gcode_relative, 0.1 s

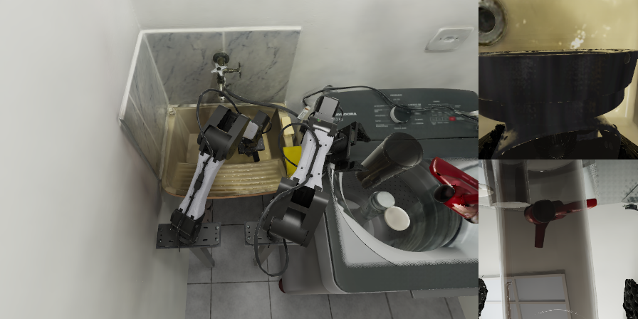R 168 -392 431, -20 -91 -37, 95 -28 16, 93. L 394 -85 96, 28 -4 -96, 12 -99 7, 65. Camera -184 -5 1088, 47 -3 -88, -3 -100 1

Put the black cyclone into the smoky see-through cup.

T1 G91 G1 X0.2 Y1.1 Z0.1 A1.4 B-1.4 C-0.4 S94.0
T2 G91 G1 X0.9 Y-3.0 Z10.9 A-1.8 B-1.2 C-1.7 S29.7
